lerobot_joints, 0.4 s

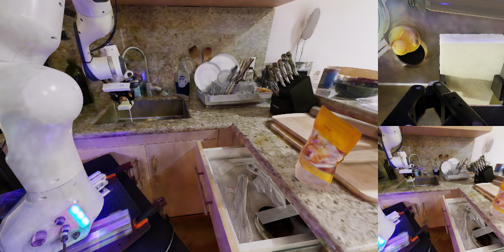R joints 30 28 23 -116 -24 155 16, 397 527 184, 16 19 -97, -80 60 -1, 60. Camera 39 -424 513, 61 64 -46, 72 -69 -1
{"j1.pos": 30.2, "j2.pos": 28.2, "j3.pos": 22.6, "j4.pos": -116.1, "j5.pos": -24.5, "j6.pos": 155.1, "j7.pos": 15.9, "grip.pos": 68}

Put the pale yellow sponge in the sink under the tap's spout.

{"j1.pos": 36.9, "j2.pos": 47.3, "j3.pos": 16.2, "j4.pos": -99.9, "j5.pos": -28.6, "j6.pos": 159.0, "j7.pos": 17.4, "grip.pos": 22}
